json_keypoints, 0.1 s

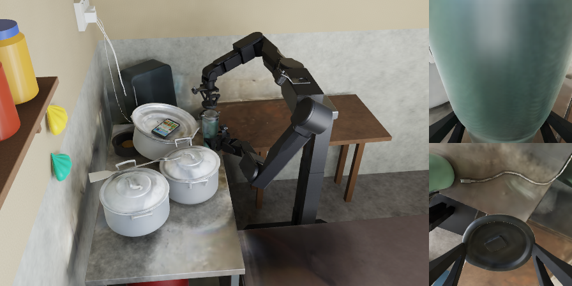R 365 -422 173, 2 1 -100, 43 -90 -1, 79. L 373 -246 59, 71 -71 -4, -71 -71 1, 80. Camera 525 1575 1268, -8 -82 -56, -100 9 0
{"right": {"points": [363.4, -424.0, 292.6, 344.0, -377.6, 172.9, 386.7, -467.1, 172.3]}, "left": {"points": [288.4, -161.3, 63.5, 337.5, -281.7, 59.5, 408.7, -210.7, 58.9]}}

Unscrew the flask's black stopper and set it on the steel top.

{"right": {"points": [368.0, -428.0, 254.3, 354.6, -389.9, 134.4, 381.4, -465.7, 134.2]}, "left": {"points": [288.4, -161.3, 63.7, 344.7, -274.6, 59.4, 401.6, -217.8, 59.0]}}
